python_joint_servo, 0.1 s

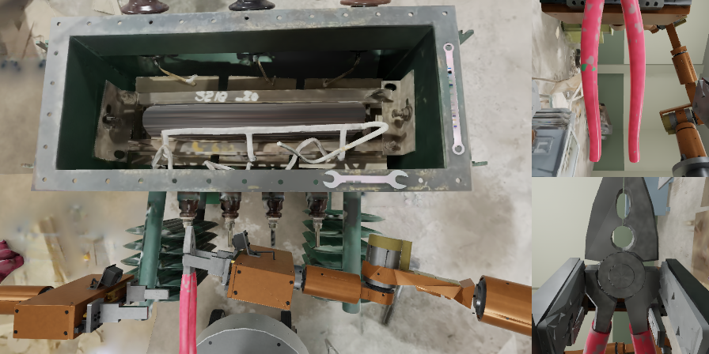R joints 9 53 -8 -94 67 -24 89, 439 5 947, 17 99 -1, 1 -1 -100, 31. L joints 37 93 -87 -105 -79 72 -33, 371 75 950, 1 -100 0, 0 0 100, 68. Camera 535 -126 1404, 7 5 -100, 1 -100 -5
right.servo_j([0.162, 0.921, -0.145, -1.638, 1.172, -0.423, 1.556])
right.gripper.move(0.031)
left.servo_j([0.654, 1.624, -1.522, -1.838, -1.383, 1.252, -0.584])
left.gripper.move(0.068)

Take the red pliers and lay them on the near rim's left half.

right.gripper.move(0.000)
left.servo_j([0.655, 1.633, -1.511, -1.836, -1.371, 1.242, -0.584])
